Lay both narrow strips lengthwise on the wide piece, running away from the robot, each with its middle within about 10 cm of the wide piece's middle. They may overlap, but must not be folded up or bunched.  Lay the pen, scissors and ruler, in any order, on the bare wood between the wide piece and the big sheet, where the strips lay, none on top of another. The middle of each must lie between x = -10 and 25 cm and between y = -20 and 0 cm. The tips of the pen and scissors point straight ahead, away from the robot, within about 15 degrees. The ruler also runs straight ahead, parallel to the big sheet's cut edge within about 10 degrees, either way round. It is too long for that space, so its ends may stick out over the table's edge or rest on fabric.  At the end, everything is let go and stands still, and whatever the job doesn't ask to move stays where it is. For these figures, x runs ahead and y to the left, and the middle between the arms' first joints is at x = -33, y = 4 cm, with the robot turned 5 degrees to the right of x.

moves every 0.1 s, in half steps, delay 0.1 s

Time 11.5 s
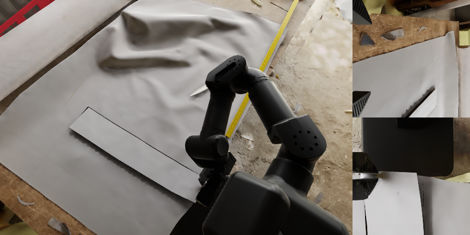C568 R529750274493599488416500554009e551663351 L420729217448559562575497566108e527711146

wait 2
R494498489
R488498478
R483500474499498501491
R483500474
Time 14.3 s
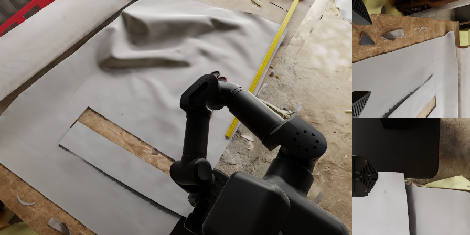C568 R518750255493599488414500550006e528666335 L420729217448559562575497566108e527711146

R513524509512502492537
R512522508512502492519
R510520509511502494508
R509518508510500495500
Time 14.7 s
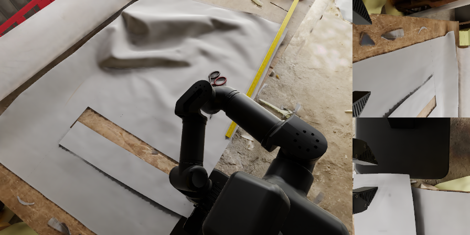C568 R521755256498600496414500552042e524666331 L420729217448559562575497566108e527711146

R509516508508500494500
R504510504506500497460
R499504501503500500460e501508499
R504502498499500499466e504510501
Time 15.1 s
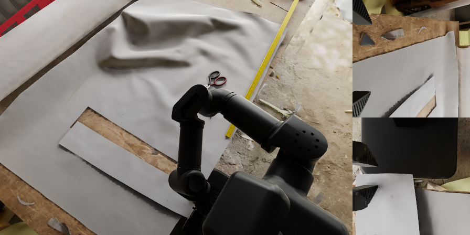C568 R521757258499600500414499552015e522667329 L420729217448559562575497566108e527711146

R506500497499500499484
R503500500499500499491
R503500500500500500491
R501500501500500500491
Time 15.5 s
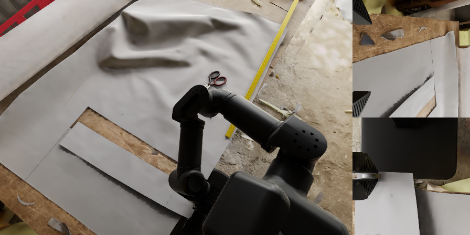C568 R522757257500600500414500552009e523667330 L420729217448559562575497566108e527711146

R501488501494500503491
R501476501490500505491
R501460499483500509491
R500450497481500512491
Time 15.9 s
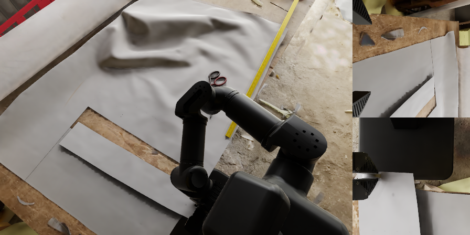C568 R522753257497600493414501552009e527667334 L420729217448559562575497566108e527711146

R500468500488500508491
R499490501
hold
hold
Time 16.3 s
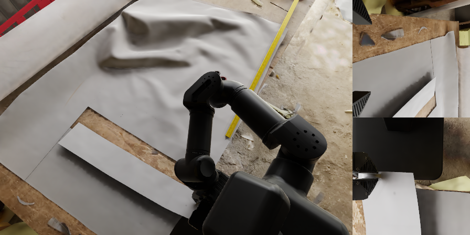C568 R522749257494599488414501552009e531666339 L420729217448559562575497566108e527711146

hold
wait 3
R492498490
R485498481
R479500476499498501491
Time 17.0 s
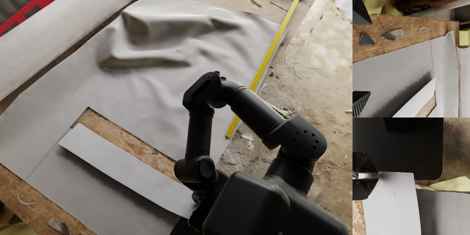C568 R521749255494599487414501551009e530666337 L420729217448559562575497566108e527711146

R478500477
R478500477
R478500477500498503491
R479498478
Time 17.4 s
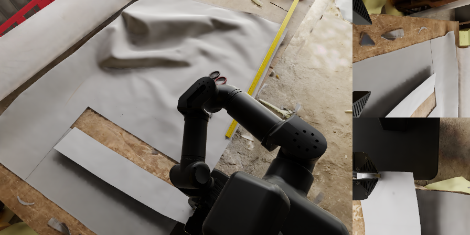C568 R517749251493599487413500550009e526666333 L420729217448559562575497566108e527711146

R479498478
R478498477500498500491
R478498477
R478498477499498501491
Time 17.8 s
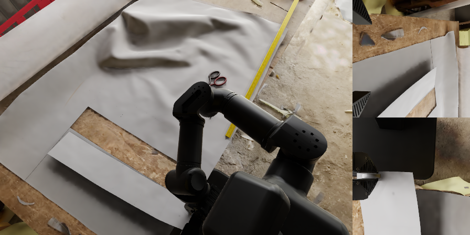C568 R514749246493599487413500549009e522666329 L420729217448559562575497566108e527711146

R478500477e488510478
R478500477500498503491
R482500478
R485506478500498500491
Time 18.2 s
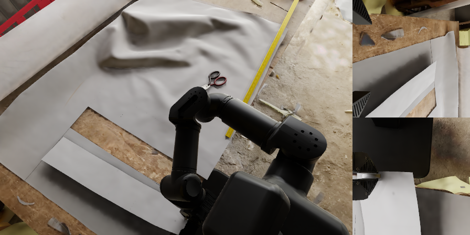C568 R510749242492599486412499548009e519667325 L420729217448559562575497566108e527711146

R485514478499498499491
R485516478
R486516479499498501491
R486516479e499528480
